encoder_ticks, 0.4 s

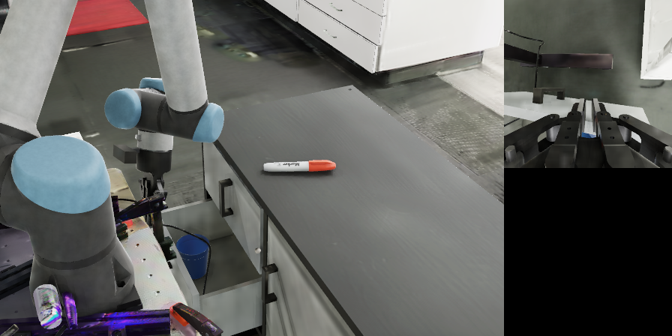R joints -136 -45 122 -144 -94 224, 192 348 168, -24 -33 -91, -6 94 -32, 9. Camera -57 -726 1023, 35 76 -56, 91 -42 0
500,1541,3436,414,977,4593,9

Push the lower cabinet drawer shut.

494,1543,3452,331,911,4611,9
